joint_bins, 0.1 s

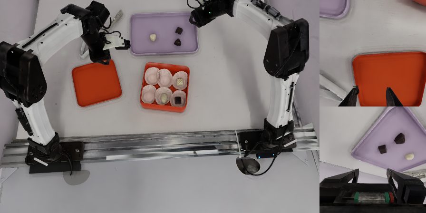R joints 21 123 104 -36 -10 -12, 505 -173 120, 45 36 -82, -60 80 3, 57. L joints -28 113 93 -65 5 53, 341 201 104, 4 -11 -99, -99 -14 -2, 35. Camera -151 18 890, 34 -2 -94, -6 -100 0

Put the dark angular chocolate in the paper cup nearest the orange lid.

129 135 138 124 127 124 155 131 129 128 129 128 129 89
